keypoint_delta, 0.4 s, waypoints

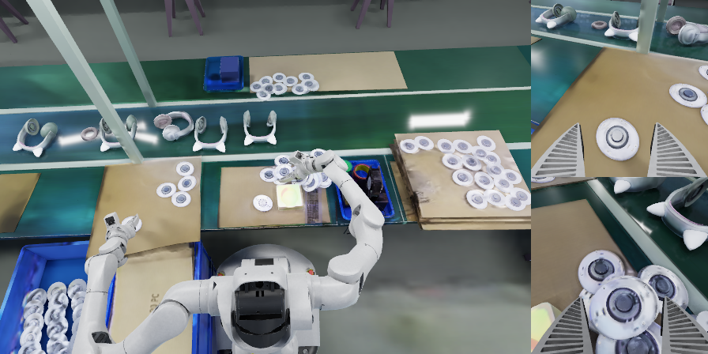R 66 1374 892, -54 76 35, 45 -9 89, 105. L -652 1301 595, -30 68 67, 92 1 40, 100. Camera 1414, -2 85 53, 100 3 0

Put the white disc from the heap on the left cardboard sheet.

R500503500502499505498499497 L501495496506502500498503496
